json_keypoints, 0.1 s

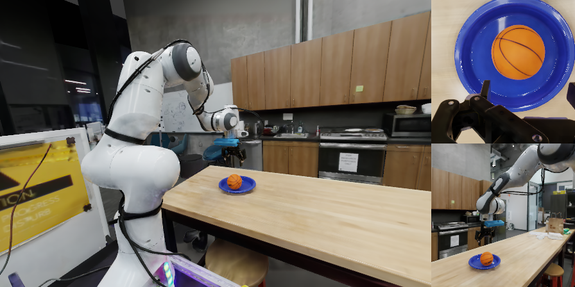R 624 -6 137, 1 1 -100, 13 99 1, 88. Camera -245 -382 477, 85 48 -21, 47 -88 -9
{"arm": {"points": [622.9, -7.0, 257.1, 616.9, -59.8, 136.7, 631.3, 47.2, 137.6]}}

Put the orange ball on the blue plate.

{"arm": {"points": [616.6, -8.5, 260.1, 608.7, -62.1, 140.1, 623.8, 45.2, 140.1]}}
